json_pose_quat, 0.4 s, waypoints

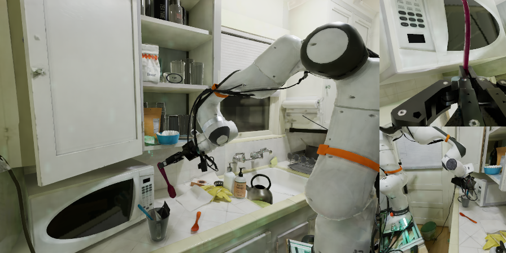R 588 -94 300, 81 35 -46, -27 93 23, 5. Camera 179 560 541, 39 -91 -10, -92 -39 0
{"arm": {"position": [0.588, -0.094, 0.300], "rotation": [0.489, -0.064, 0.853, 0.169], "gripper": 0.005}}

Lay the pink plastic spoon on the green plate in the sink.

{"arm": {"position": [0.474, -0.199, 0.290], "rotation": [0.390, 0.166, 0.897, 0.124], "gripper": 0.000}}
